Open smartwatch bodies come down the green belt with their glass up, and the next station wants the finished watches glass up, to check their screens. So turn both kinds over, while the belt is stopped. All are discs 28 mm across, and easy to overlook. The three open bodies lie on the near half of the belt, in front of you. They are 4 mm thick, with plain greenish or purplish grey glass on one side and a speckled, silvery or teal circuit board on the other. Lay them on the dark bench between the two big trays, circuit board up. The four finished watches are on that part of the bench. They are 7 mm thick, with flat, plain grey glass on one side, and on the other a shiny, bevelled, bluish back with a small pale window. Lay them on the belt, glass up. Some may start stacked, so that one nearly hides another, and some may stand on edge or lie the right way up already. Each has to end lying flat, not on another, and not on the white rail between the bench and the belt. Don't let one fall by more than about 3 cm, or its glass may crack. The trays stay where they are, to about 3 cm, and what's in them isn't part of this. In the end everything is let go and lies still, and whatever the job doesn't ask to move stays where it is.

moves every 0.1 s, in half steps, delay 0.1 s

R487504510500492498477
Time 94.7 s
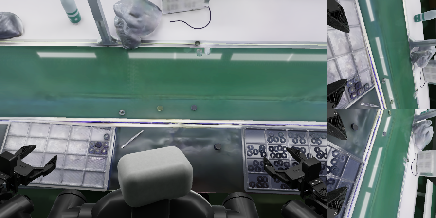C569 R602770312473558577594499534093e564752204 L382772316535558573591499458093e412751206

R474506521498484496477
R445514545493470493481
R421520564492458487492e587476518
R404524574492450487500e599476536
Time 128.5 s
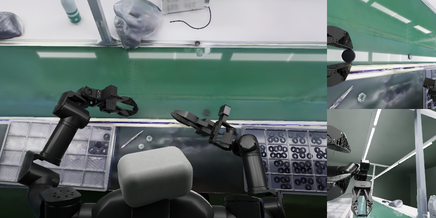C569 R506762350412468535473595518044e580757256 L464801368567574502499504400027e393744285

R527498507 L499550508493502541490
R521498506 L503538506495502525490
R513498505 L498526500497500512490
R509498505 L498514498
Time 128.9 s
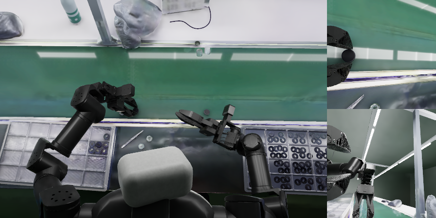C569 R509762350412469536473595518044e582756256 L463809370551586499497501400027e398742291

R504496503 L498506500
R504496503
R504496503
R502496504
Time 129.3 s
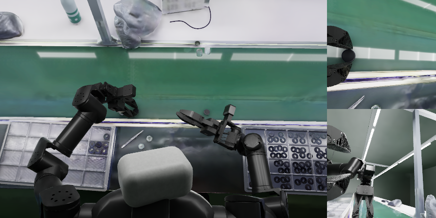C569 R510762350412469536474595518044e582756256 L463810370550587499498500400027e399742292

R502498502
hold
hold
L498500500500500500519
L498500500500500500519
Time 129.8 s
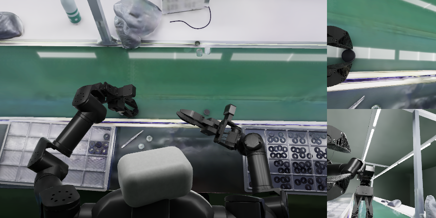C569 R510761351412468536473595518044e582756257 L463810370550587499497500400028e399742292

L496482498500512500516
L494466499500522500507
L460448499500540500500
L429440492500556500500
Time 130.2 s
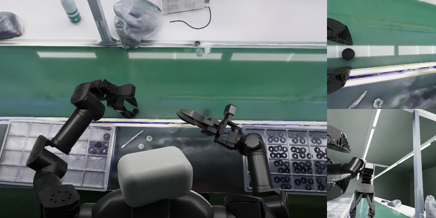C569 R510761351412468536473595518044e582756257 L463805368550586492484500401045e398739294

L413466500500550502500
L426492501500542502500
L455508497500526500500
L480508500500512500500
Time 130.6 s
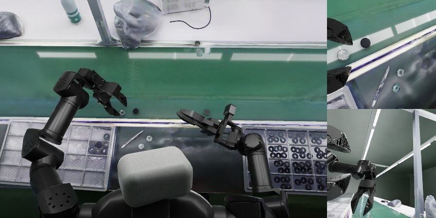C569 R510761351412468536473595518044e582756257 L448800366543587476451500413045e397732300

L494506499
Le499490506
Le495490505
L496498502
